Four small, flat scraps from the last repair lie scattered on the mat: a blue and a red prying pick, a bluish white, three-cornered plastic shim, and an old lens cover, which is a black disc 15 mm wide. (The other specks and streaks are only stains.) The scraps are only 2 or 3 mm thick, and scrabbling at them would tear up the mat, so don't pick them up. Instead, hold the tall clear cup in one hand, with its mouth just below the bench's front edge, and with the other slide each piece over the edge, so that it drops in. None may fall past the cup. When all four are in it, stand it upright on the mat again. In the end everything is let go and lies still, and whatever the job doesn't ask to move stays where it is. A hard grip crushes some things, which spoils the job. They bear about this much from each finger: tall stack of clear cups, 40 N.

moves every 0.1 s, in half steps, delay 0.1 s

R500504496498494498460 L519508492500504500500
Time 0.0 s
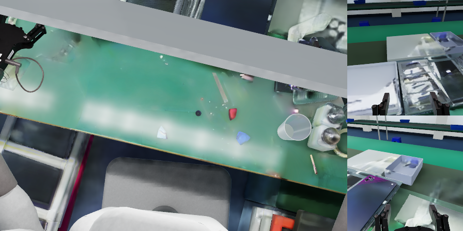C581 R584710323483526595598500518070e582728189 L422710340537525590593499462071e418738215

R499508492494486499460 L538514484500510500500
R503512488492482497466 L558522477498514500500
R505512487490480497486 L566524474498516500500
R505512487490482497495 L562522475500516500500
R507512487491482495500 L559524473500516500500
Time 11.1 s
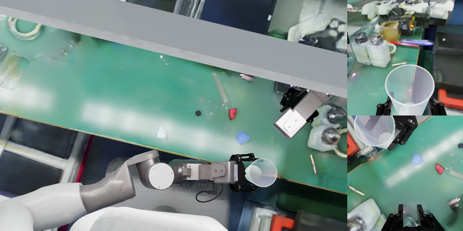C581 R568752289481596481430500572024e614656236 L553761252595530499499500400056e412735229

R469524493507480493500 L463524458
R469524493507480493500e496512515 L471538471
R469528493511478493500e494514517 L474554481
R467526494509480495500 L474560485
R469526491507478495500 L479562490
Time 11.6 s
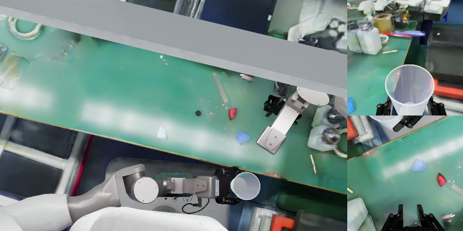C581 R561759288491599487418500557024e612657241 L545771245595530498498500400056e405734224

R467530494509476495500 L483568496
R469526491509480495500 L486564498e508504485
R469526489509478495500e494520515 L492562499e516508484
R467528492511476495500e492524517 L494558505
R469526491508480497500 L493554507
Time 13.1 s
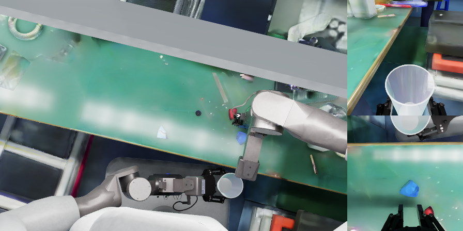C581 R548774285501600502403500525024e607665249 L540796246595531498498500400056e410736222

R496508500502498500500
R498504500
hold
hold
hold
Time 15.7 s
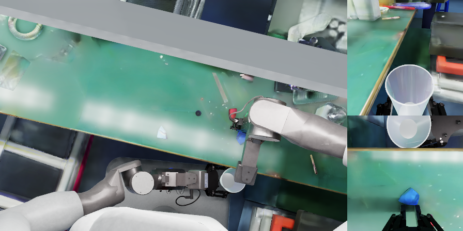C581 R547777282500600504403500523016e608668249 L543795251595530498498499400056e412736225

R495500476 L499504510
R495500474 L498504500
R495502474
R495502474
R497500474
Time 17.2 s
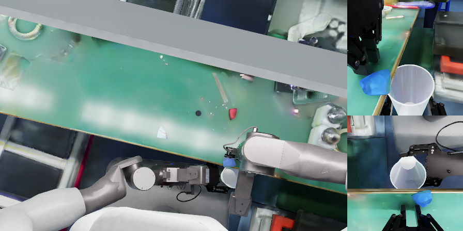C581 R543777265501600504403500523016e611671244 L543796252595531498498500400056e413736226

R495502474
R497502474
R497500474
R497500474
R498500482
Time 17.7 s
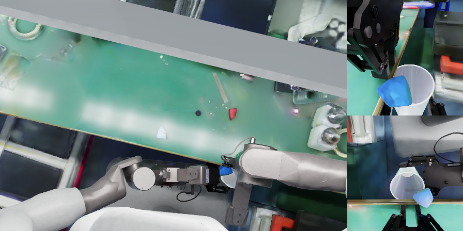C581 R542777259500600504403499523016e611672243 L543796252595531498498500400056e413736226

R499496494
R502492504
R501488508
R501484510
R501486508
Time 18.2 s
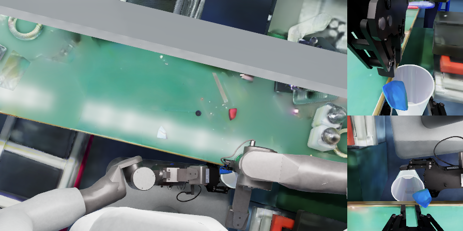C581 R542776258501600503403500523016e611672243 L543796252595531498498500400056e413736226

R501492506
R500496504
R500496502
R500498502
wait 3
L493500505
L483500508
L477500511
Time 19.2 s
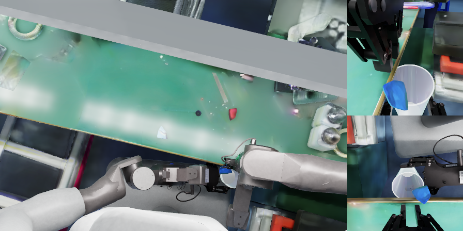C581 R542775259501600504403500523016e612671242 L542796253595530498498499400056e413736226

L481498508
L485498506
L486498504
L486500504
L486500504
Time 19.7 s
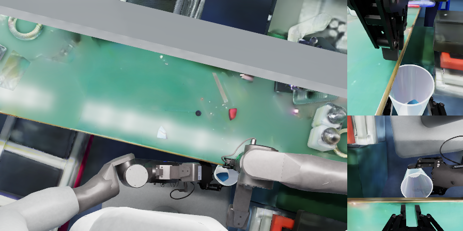C581 R542775259501600504403500523016e612671242 L537796254595531498498500400056e409735226

L488500501
L492498501
L494498501
L496498500
hold
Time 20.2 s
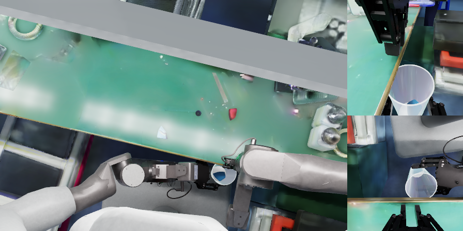C581 R542775259501600504403500523016e611671243 L535796255595531498498500400056e408735226

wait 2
R499498522 L500498500500498500490
R499498544500496500500
R498498567
R498498573500496500500 L500502500500496502490
R498498567502496500500
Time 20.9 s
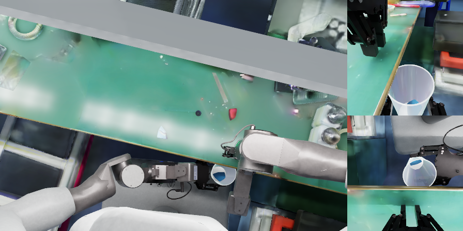C581 R542774269500600502402500521016e609670246 L535796255595531500500500400056e408735225

R498498569502496500500 L502500498
R498498571500494500500 L502500500502498500490
R499498579 L502500500502496500490
R496498575502496500500 L504500498
R498498567502494500500 L506498497500496500490
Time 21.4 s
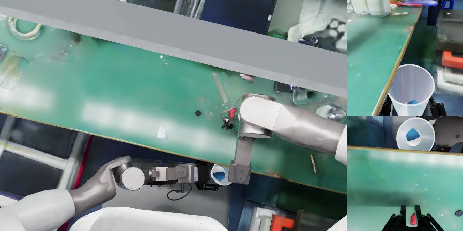C581 R541774285500600503401500517016e605669253 L536796254595531501501500400056e408735224

R498498557 L506498499
R497500545 L504498498
R497500525
R498506516500498500500
R498510516 L504498500
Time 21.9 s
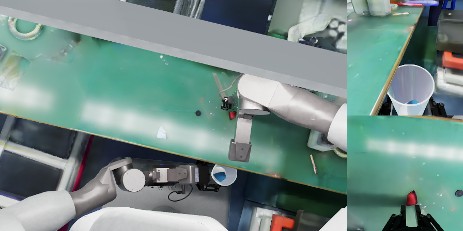C581 R541774296500600504401500515016e601668257 L536796254595531503503500400056e408735224

R498512518 L504500498500498500490
R498510514
R497508512500498500500
R497508510
R497506508 L502500500500498500490
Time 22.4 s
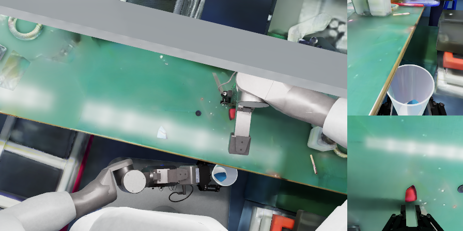C581 R541776300500600504401500514016e599669259 L536796254595531503504500400056e408735223

R498510504
R498512500 L502500498500496500490
R498508498
R500504498
hold
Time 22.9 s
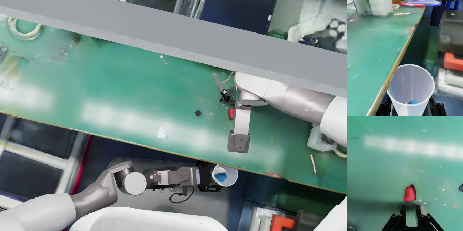C581 R541777302500600504401500514016e598670260 L537796254595531505505500400056e408735222

R500504498
R500504498
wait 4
R499500492
R499500488
R499500476
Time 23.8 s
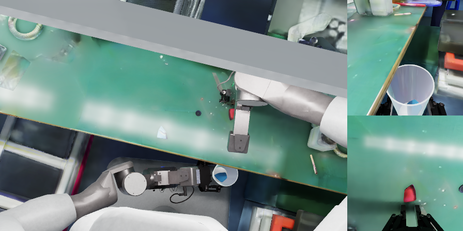C581 R540777301500600504401500514016e598670260 L537796254595531506506500400056e408735222

R499500470
R498500466
R498500468
R498500468
R496500466
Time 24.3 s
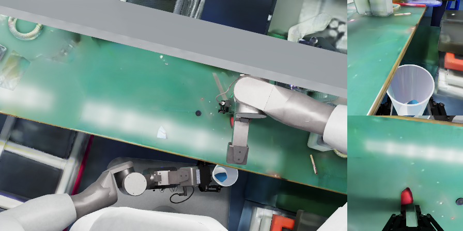C581 R540777294500600504401500514016e600670258 L537796254595531506506500400056e408735222

R496500466
R496502466
R498502466
R498500466
R498500464
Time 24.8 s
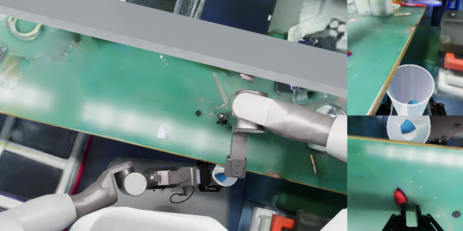C581 R539777286500600504401500514016e602670256 L537796254595531506506500400056e408735222

R496500466
R496502466
R496502466
R498500466
R499500470
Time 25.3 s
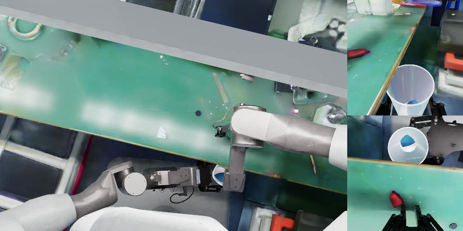C581 R538777279500600504401500514016e604671254 L537796254595531506506500400056e408735222

R499500478
R499500488
R499502488
R500502486
R500500482e498492502
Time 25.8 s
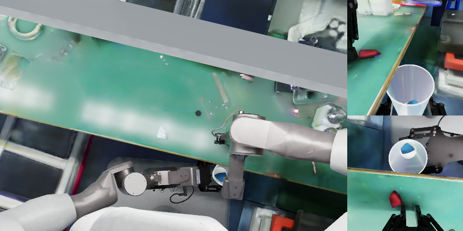C581 R537777275500600504401500514016e604671253 L537796254595531506506500400056e408735222

R500500480e498492504
R500500484
R499500492
hold
hold
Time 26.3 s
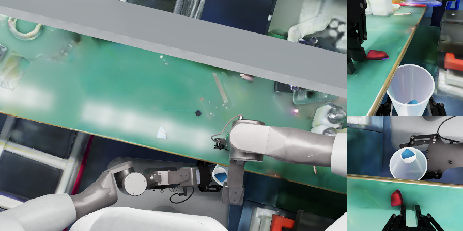C581 R537777272500600504401500514016e605670253 L537796254595531506506500400056e409735222

hold
R505494506500496500500 L508500497
R510490513500490500500 L516500496
R518492514500484500500 L521500494498502500490
R521498508500480500500 L519502492
R519502504502482500500 L517502494
R515502504502486500500 L511504495
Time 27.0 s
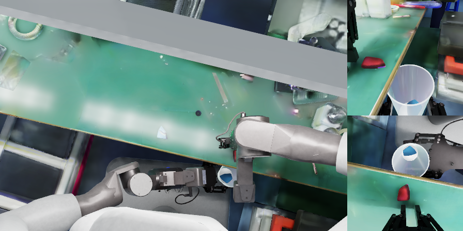C581 R540777273500600504400500499016e606668251 L541795253595531505505500400056e411736222

R508502501500492500500 L512502497
R504504502e505514491 L512502497500502500490
R504506502e505516491 L514502496
R502506500500498500500 L510502497
L506502497
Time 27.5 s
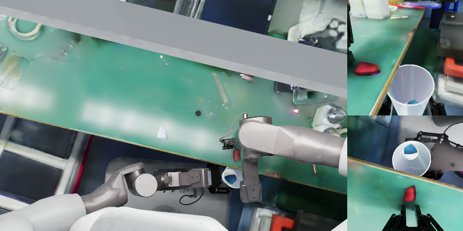C581 R542777273500600503400500495016e607669249 L544795252595531505505499400056e413737223

hold
hold
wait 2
R502502496
R501500492
R502500482
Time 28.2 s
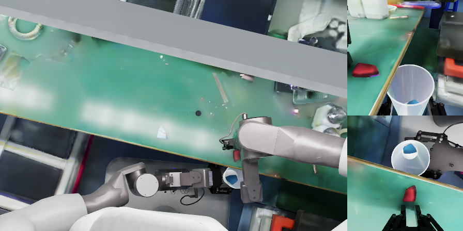C581 R542777273500600504400500494015e608670249 L544796252595531504505499400056e414737223

R503500475
R503500473
R503500473
R501500474
R501500474e510514483
